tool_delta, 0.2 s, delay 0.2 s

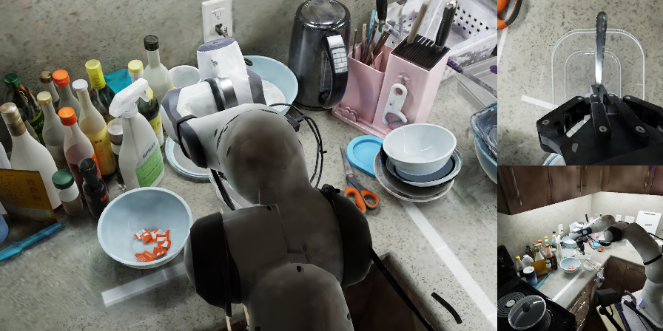R 14 976 743, 21 95 -24, -74 0 -68, 8. Camera 1017, 0 77 64, 100 0 0

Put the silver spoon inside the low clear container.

R499497502500499500492
